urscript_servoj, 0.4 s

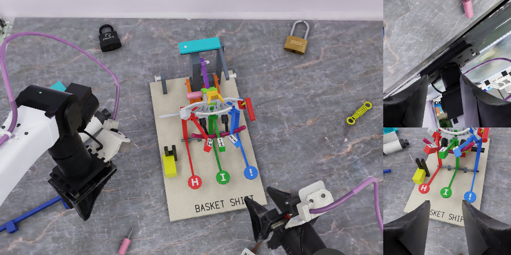R joints 73 34 24 -5 47 17, 177 -109 215, 88 44 -18, 43 -90 -11, 41. L joints -16 93 72 -84 13 25, 176 230 138, -32 -15 -93, -58 -75 32, 40. Camera 5 6 868, 42 1 -91, 0 -100 -1
servoj([1.2821, 0.5951, 0.4147, -0.0813, 0.8127, 0.2959]) # right
rq_move(137) # right
servoj([-0.2762, 1.6295, 1.2516, -1.4688, 0.2304, 0.4355]) # left
rq_move(139) # left

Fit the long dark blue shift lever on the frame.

servoj([1.5603, 0.8874, 0.5529, -0.1474, 1.1812, 0.2581]) # right
rq_move(136) # right
servoj([-0.2520, 1.6418, 1.1178, -1.3656, -0.0296, 0.6040]) # left
rq_move(140) # left
